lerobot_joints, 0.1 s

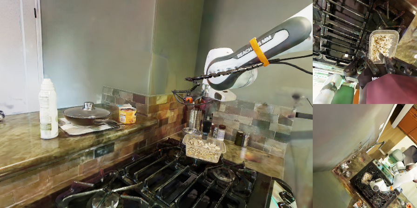R joints -24 -9 6 -132 -4 128 142, 481 -167 185, 4 -9 -99, 38 -92 10, 47. Camera 232 491 436, 61 -77 -20, -77 -64 9
{"j1.pos": -23.9, "j2.pos": -9.1, "j3.pos": 6.2, "j4.pos": -132.0, "j5.pos": -3.6, "j6.pos": 127.9, "j7.pos": 141.8, "grip.pos": 54}

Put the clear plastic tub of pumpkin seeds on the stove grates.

{"j1.pos": -24.0, "j2.pos": -8.8, "j3.pos": 6.1, "j4.pos": -132.1, "j5.pos": -3.7, "j6.pos": 128.2, "j7.pos": 141.7, "grip.pos": 53}
